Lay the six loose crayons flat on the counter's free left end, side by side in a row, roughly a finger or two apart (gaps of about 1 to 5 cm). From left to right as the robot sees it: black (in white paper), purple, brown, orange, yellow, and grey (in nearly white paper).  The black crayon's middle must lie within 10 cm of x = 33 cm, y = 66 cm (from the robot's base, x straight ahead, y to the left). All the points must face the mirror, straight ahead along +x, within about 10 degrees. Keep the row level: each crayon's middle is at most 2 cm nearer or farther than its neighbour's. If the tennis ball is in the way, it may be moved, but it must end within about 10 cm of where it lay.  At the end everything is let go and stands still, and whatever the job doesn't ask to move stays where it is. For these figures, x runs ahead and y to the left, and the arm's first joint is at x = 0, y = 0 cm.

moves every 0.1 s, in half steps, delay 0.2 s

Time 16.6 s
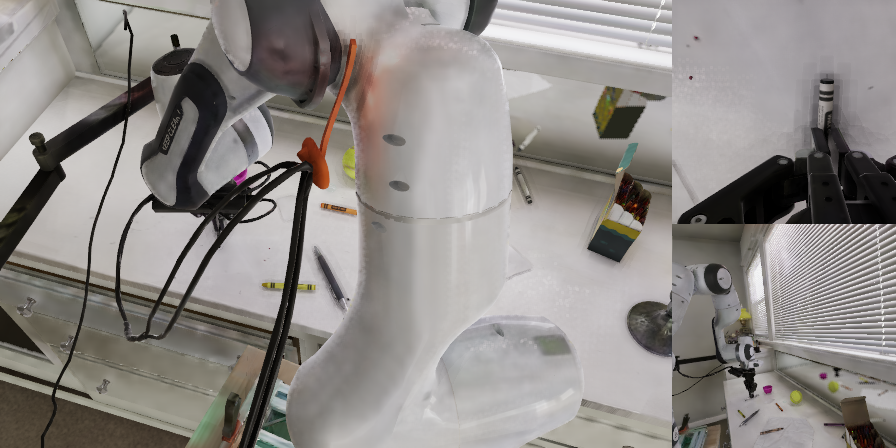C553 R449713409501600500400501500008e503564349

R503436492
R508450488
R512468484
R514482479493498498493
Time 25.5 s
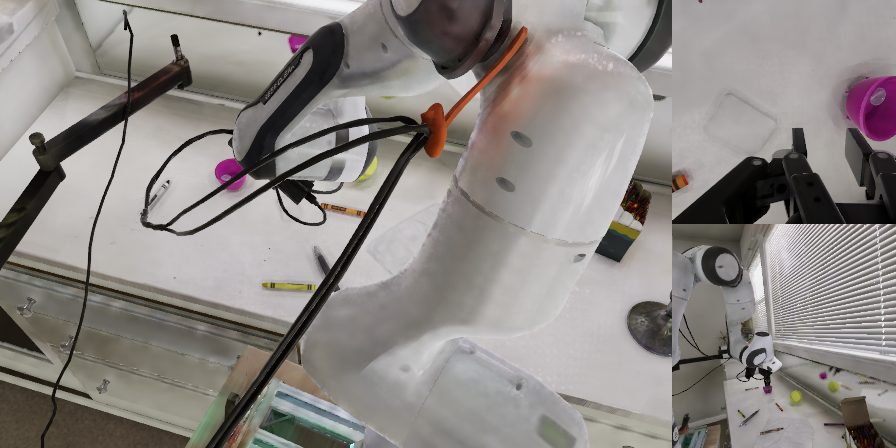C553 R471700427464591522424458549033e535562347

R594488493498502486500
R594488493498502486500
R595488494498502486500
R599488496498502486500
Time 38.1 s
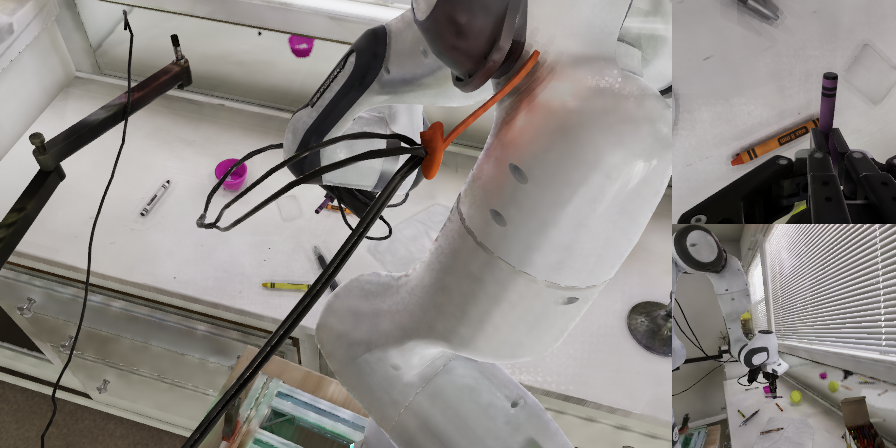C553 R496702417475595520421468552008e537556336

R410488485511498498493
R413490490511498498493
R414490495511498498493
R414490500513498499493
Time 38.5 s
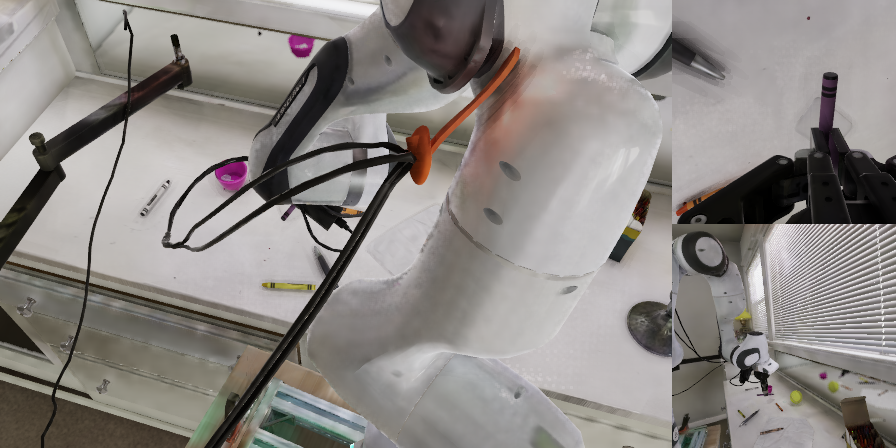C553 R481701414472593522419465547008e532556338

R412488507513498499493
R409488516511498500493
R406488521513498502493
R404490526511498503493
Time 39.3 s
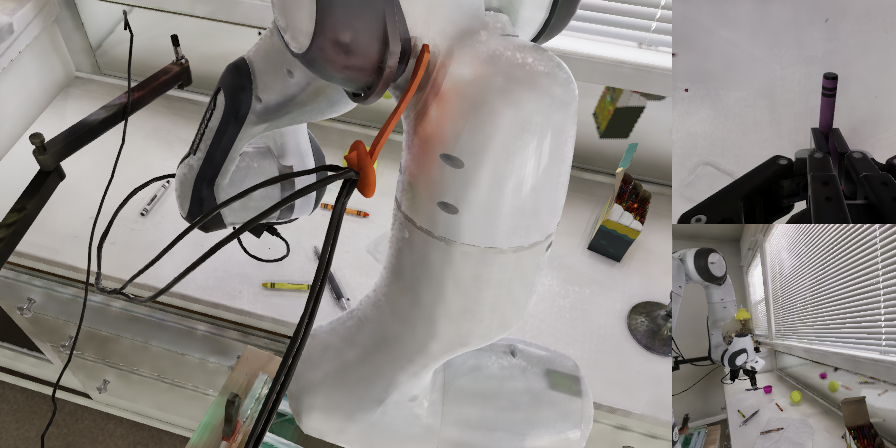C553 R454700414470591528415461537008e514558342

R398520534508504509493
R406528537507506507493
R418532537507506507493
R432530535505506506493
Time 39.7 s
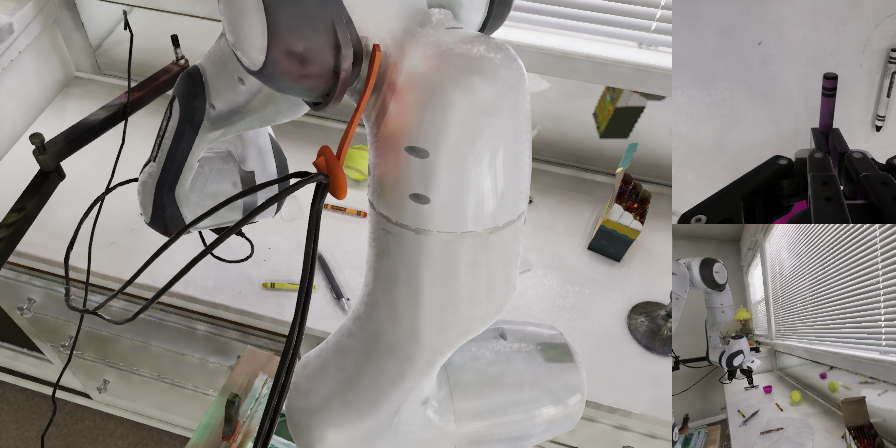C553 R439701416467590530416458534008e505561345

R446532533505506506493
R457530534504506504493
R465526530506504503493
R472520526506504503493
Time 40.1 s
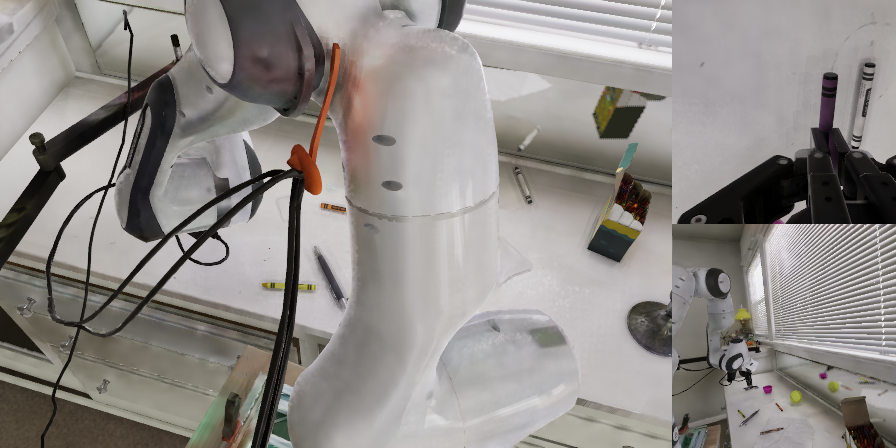C553 R430706419466589531417456534008e498566349

R476516522506504503493
R479514519504504502493
R481514520504504502493
R482512519504504502493
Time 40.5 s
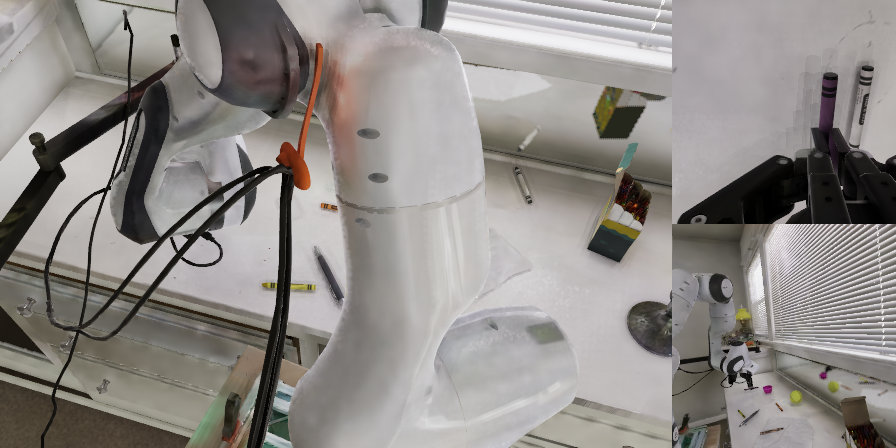C553 R427709421465588532417455533008e496570352

R482512516504504502493
R482514516504504502493
R484510515504504502493
R487506515504504502493
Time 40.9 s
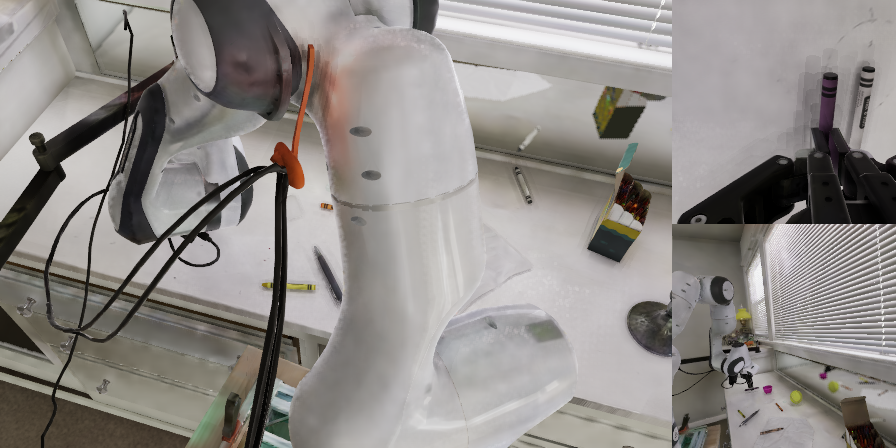C553 R426711422465588532417455534008e494571353

R490502512504504502493
R491500511504504502493
R493500510
R493500510
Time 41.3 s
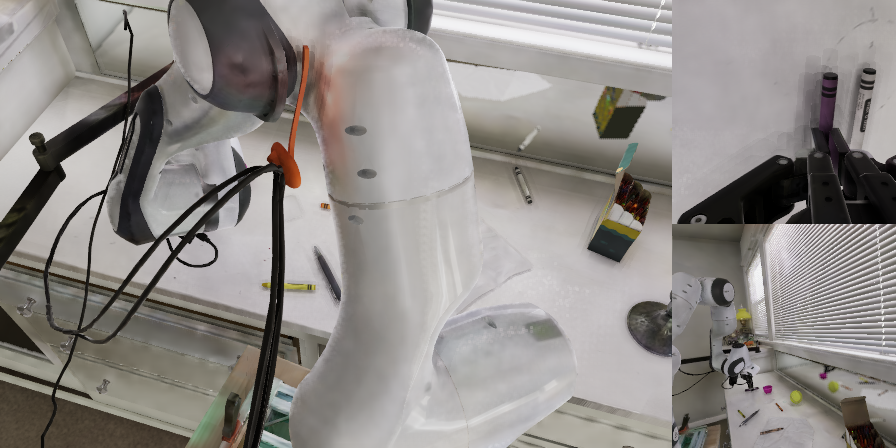C553 R425712423465588532417455534008e493572354

R493500507503504503514
R494502505501502501510
R497502503501502501509
hold
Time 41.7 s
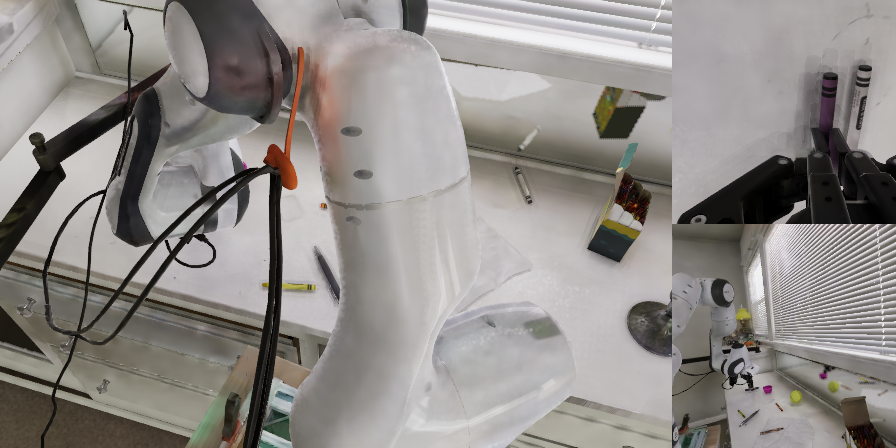C553 R424712424465588533418454534012e492573354

hold
hold
hold
hold
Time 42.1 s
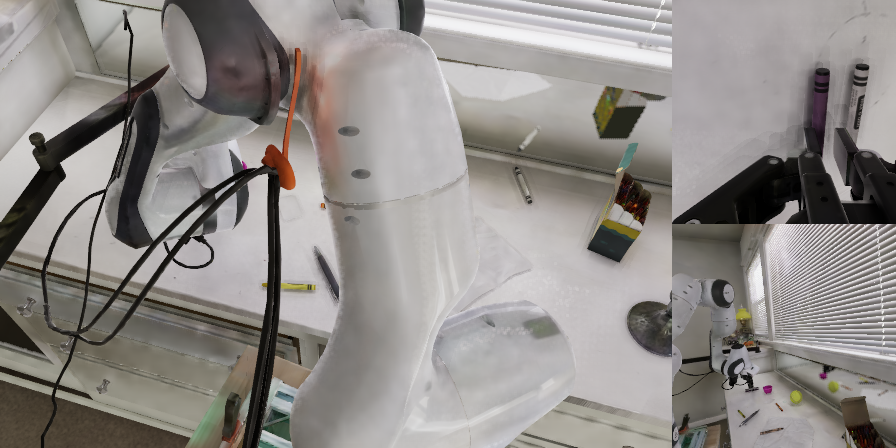C553 R424712424465587534418454535017e492573354

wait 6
R512486492
R519470485
R541456473496498498500
R563440462493498495500
R584438453489498494516
R596440445486496491516
R604450442485496489512
R607460440485496489500
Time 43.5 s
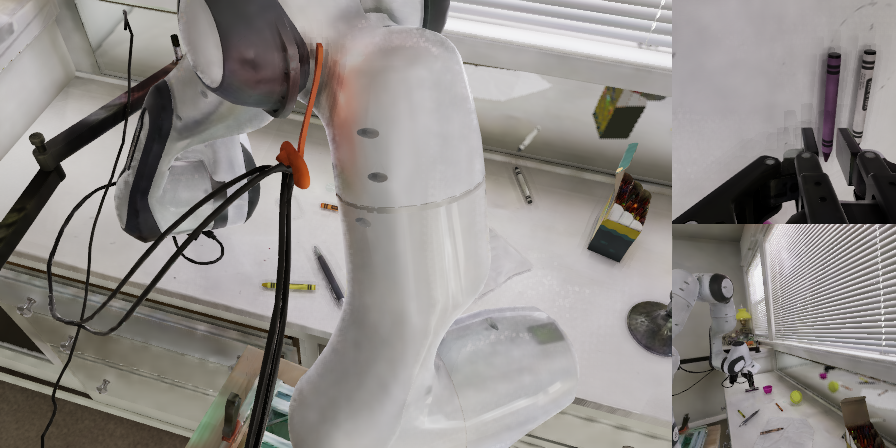C553 R431707423466588533418455536025e497569351

R609470441485494489500
R610478443485492489500
R610482445486492488500
R610486448486492488500
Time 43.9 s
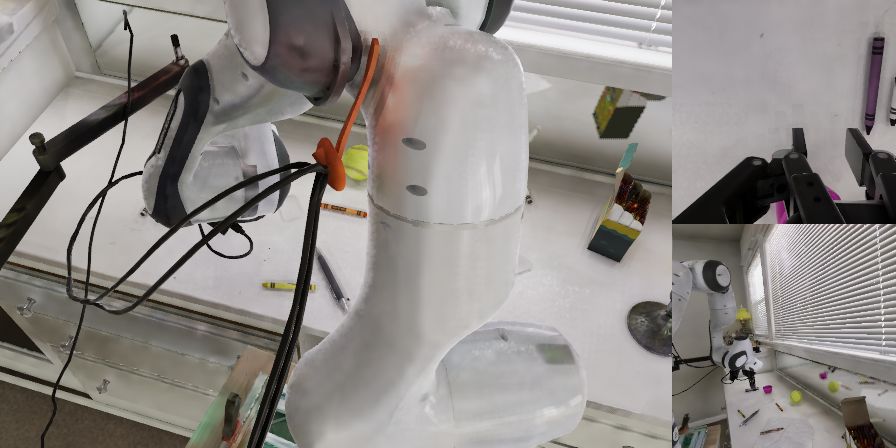C553 R444704417469591527418460540033e507562347

R607486448488492487500
R607486448488490487500
R608486450488490487500
R608488450488492487500
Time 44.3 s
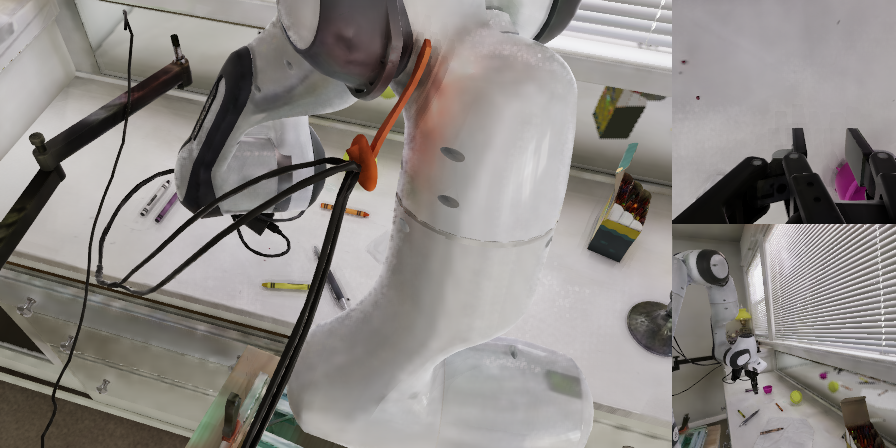C553 R458703413471594520416465542033e516558343

R610488451488492487500
R608490450486494488500
R608488450486494488500
R608488450488494487500
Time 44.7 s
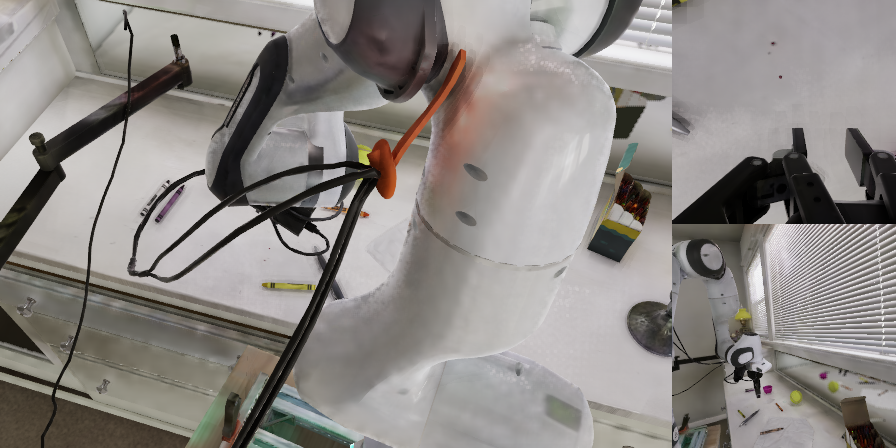C553 R473703408475596514414471543033e522555338

R608490450486492485500
R606490449486492485500
R606490449486494485500
R606490449486494488500
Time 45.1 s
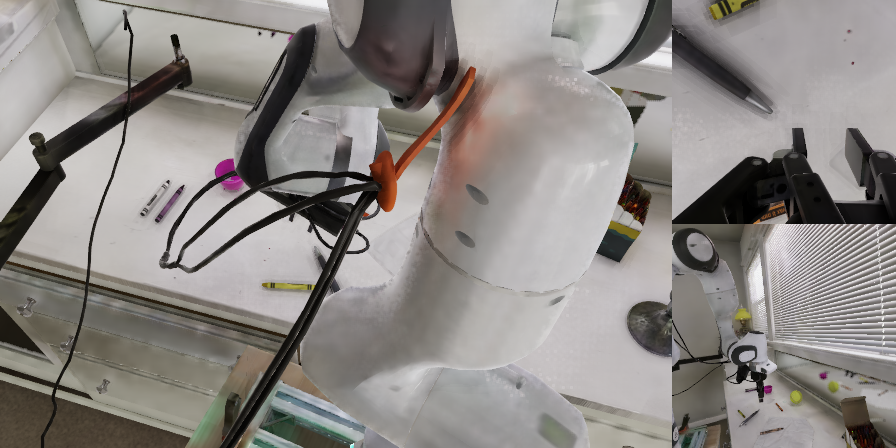C553 R487704404478597508413477544033e525552332

R607490451486494488500
R610490451486494488500
R610490454486494488500
R610490451486494488500
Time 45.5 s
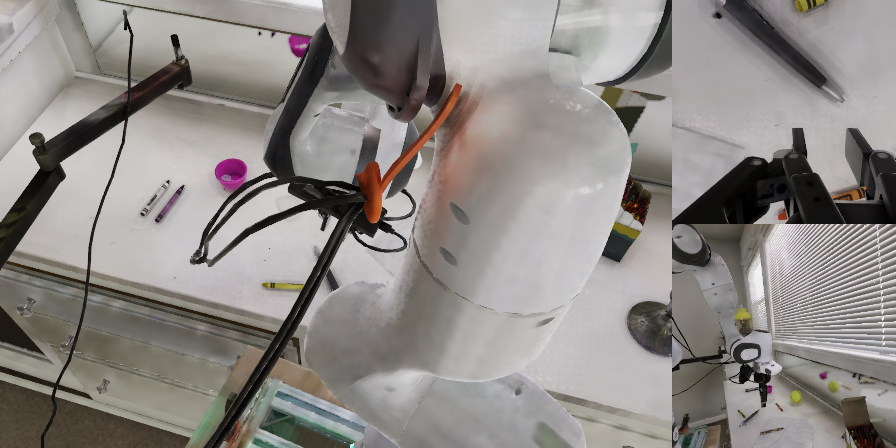C553 R500704399482598501412483544033e525550328

R610490451486492488500
R610492451485492487500
R603492452486492488500
R591490457488492490500
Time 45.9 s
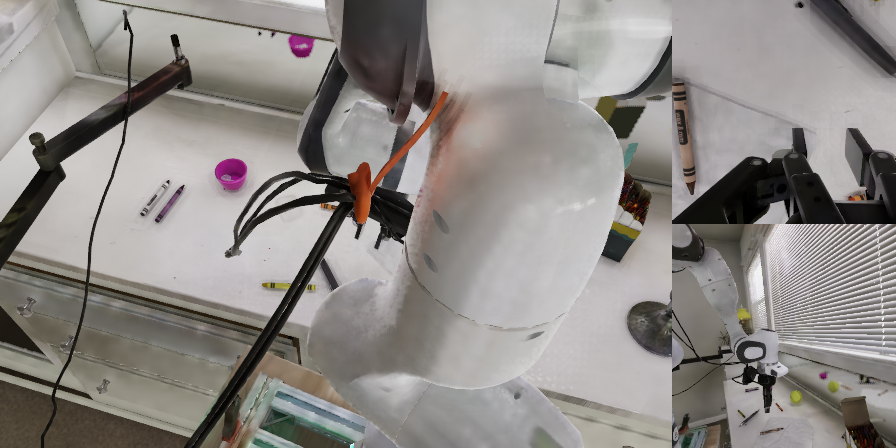C553 R515704395486599495411489545033e525549325

R577490462489494491500
R555488468490494493500
R545488472492494494500
R541488476492494494500
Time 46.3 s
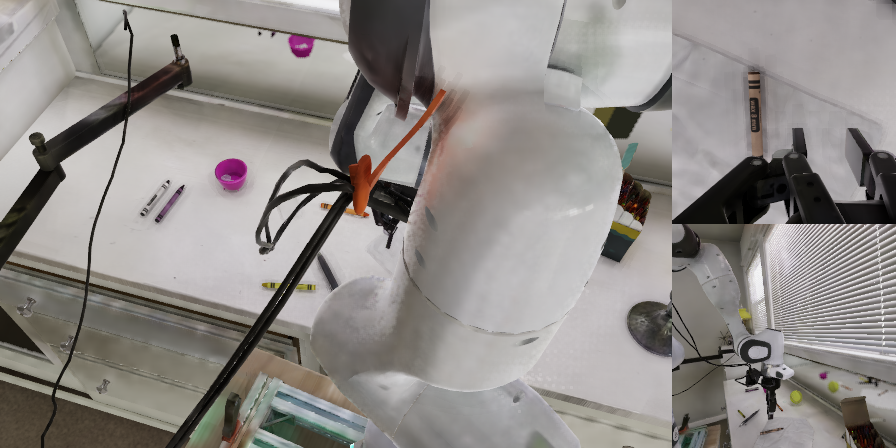C553 R526704391489599490411495545033e527549324

R542486478492494494500
R541486479493494495500
R538486482493496495500
R533486483493494495500
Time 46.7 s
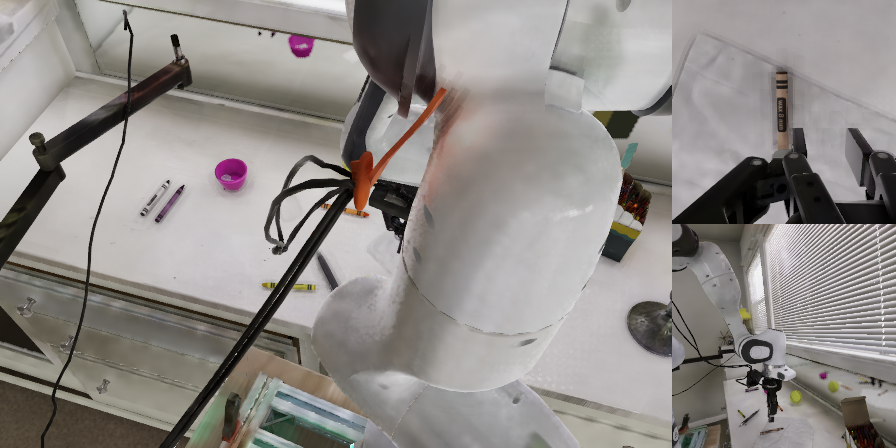C553 R531705389491599488410497544033e528549324

R533486483493494495500
R533486483494494497500
R528486486494496497500
R523486487494496497500
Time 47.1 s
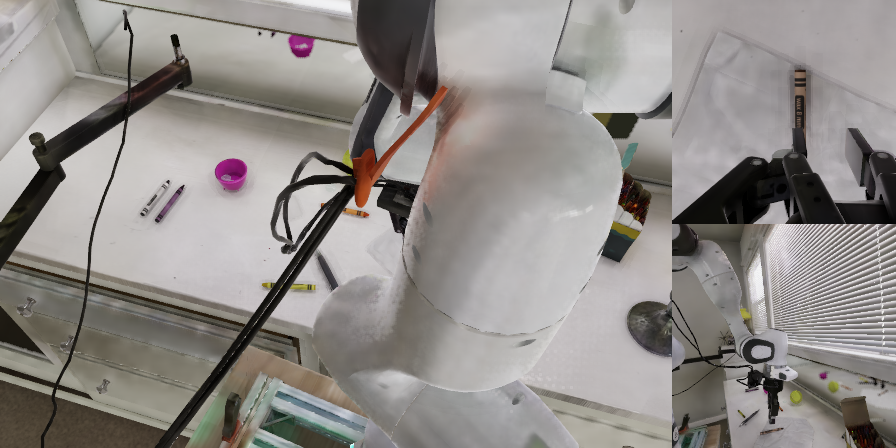C553 R534704388492599487410499544033e528549324

R519486488496494498500
R515486489497494497500
R515488489497494497500
R515488489497494497500
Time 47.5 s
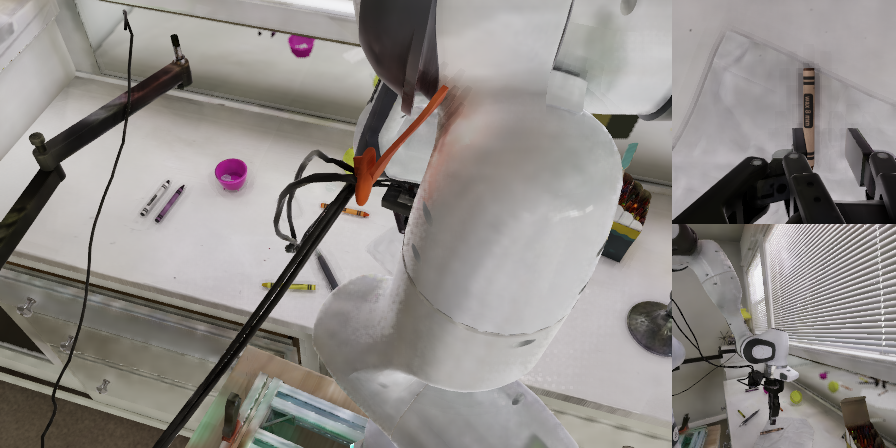C553 R535704388492599486410499544033e529549323

R513488491497496497500
R509490492
R504494496
hold
R496500498
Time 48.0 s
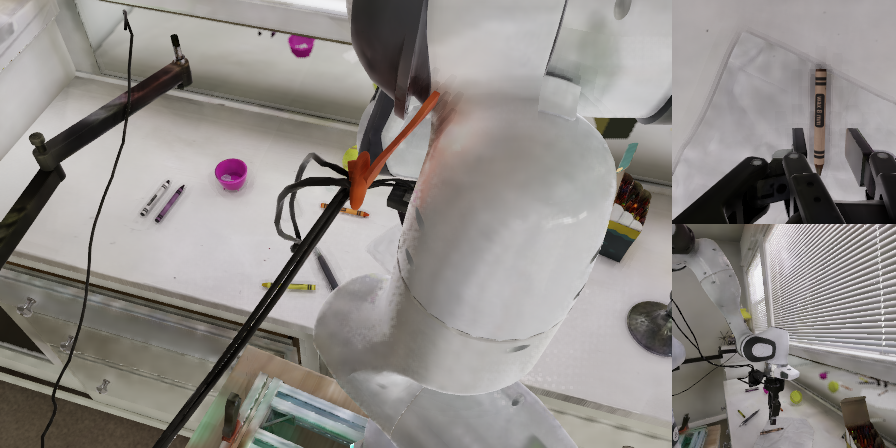C553 R537703387493599485410501543033e528549322

R496502498
R496502498
R499502499
hold
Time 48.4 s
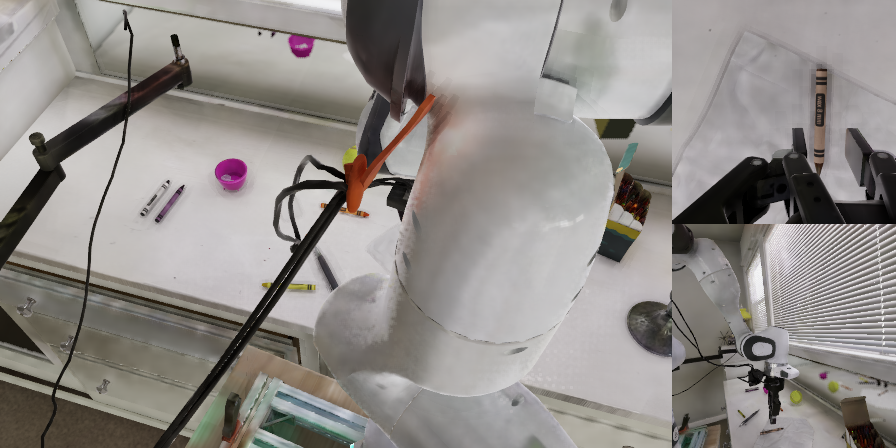C553 R537702387494599485409501542033e527549322

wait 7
R494518497
R490536495
R490548495
R490558498
R490552501
R493546504501504504500
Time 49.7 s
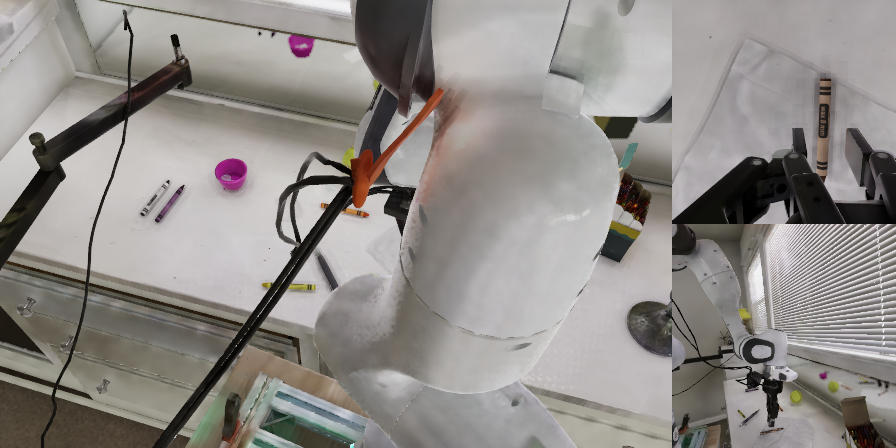C553 R536705385495599484409502541033e529549323

R495532507
R497522508
R498514513
R499512514
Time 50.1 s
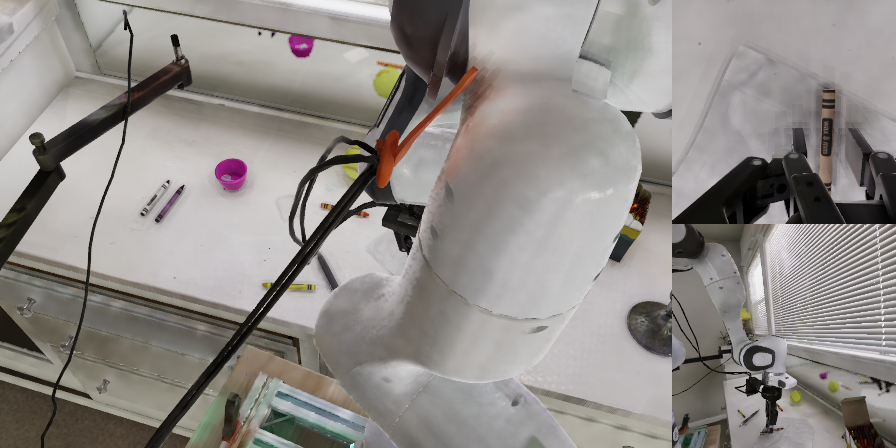C553 R536711383494598483409501542033e534551327

R499510514
R499510514
R497510511503502500467
R495508510500502500467
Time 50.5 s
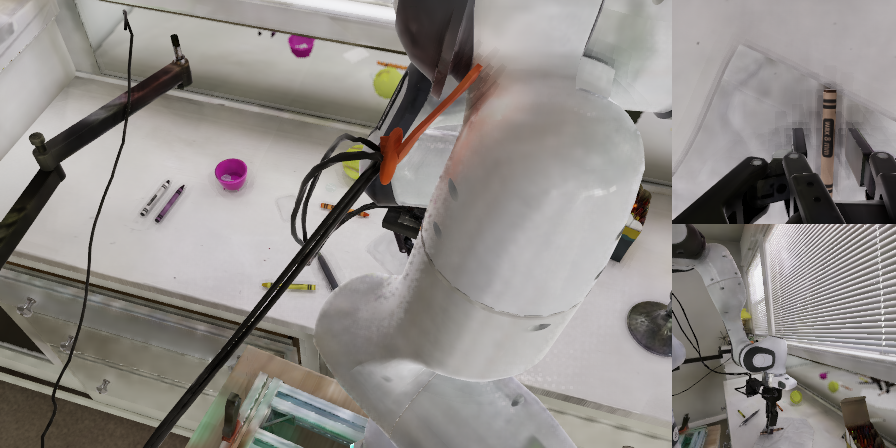C553 R536711383494598484409501542033e535551328

R495506507500502500471
R497502506500500500481
R500484503500500500491
R501470501500500500492
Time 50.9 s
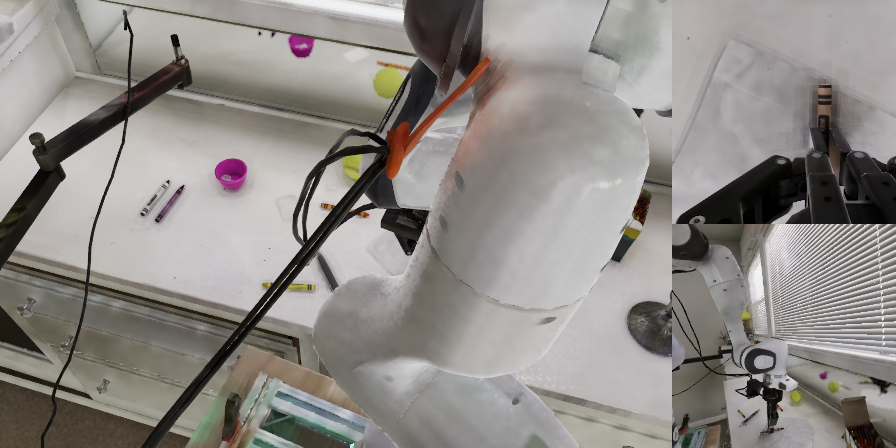C553 R535713385493599484410501543009e536552329

R503448503500500500493
R503430500500498500493
R505436493
R508450488
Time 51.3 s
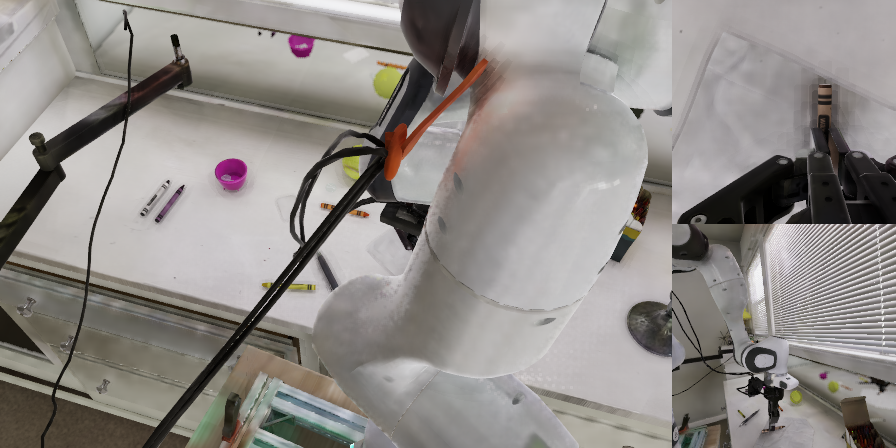C553 R535711387492599485410499545008e535552328

R508466482
R504480478
R502486476
R502488476
